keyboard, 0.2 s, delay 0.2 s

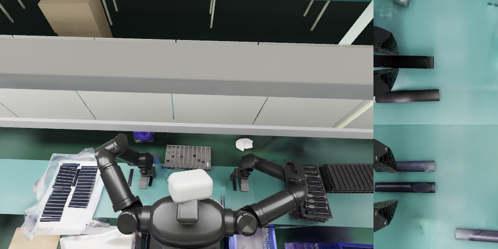R 360 1382 391, 1 100 0, -100 1 3, 44. L -238 1397 415, 0 100 1, -99 0 12, 20. Camera 1436, 1 85 52, 100 -1 0

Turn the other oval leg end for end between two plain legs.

R> r2 z2 L> r1 x12
